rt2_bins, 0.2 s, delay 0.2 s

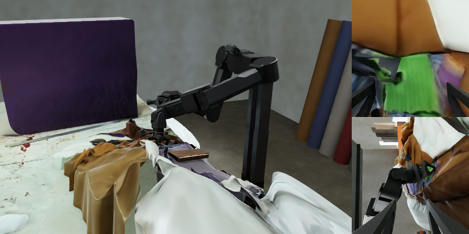R 476 -113 189, 55 82 -14, -8 -11 -99, 44. L 569 143 68, 13 35 -93, 17 -93 -32, 99. Camera 1047 1677 831, -33 -88 -34, -94 35 0

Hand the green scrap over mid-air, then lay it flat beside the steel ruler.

0 128 128 128 128 128 128 142 128 128 128 128 128 128 1
